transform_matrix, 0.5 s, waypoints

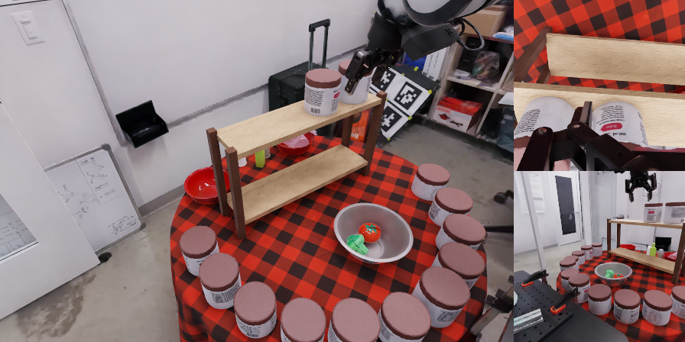R 636 -132 409, 30 -2 -95, 14 99 2, 88. Camera 294 493 720, 59 -50 -63, -68 -73 -5
matrix: -0.945 0.136 0.296 0.636 0.136 0.990 -0.024 -0.132 -0.296 0.018 -0.955 0.409; gripper: 0.088

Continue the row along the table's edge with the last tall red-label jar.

matrix: -0.913 0.202 0.353 0.665 0.187 0.979 -0.076 -0.137 -0.361 -0.003 -0.932 0.403
